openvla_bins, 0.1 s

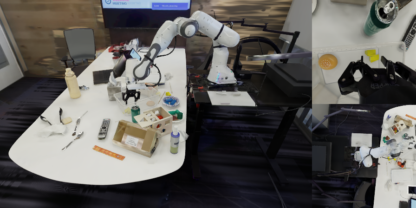R -191 3 1391, -6 94 33, -88 11 -46, 69. Camera 838, 0 -84 -55

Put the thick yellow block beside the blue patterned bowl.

127 133 129 128 126 127 200
